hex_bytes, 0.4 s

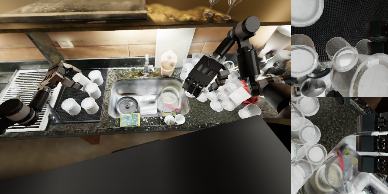R 322 562 402, 36 91 21, 92 -38 6, 33, tips -112 -66 130, -102 -103 129, -78 -122 129, -56 -142 123. L -390 578 471, 53 85 -1, -56 35 75, 56, tips -107 54 139, -133 142 132, -94 144 134, -66 157 127. Base. Head -14 57. Camera 769, 0 84 54, 100 0 0

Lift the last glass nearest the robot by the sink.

7C58B58C881481D7CFB7A80080080080080080080080080080080080088E8C07B470990C7A1866800800800800800800800800800800800800800800800800800
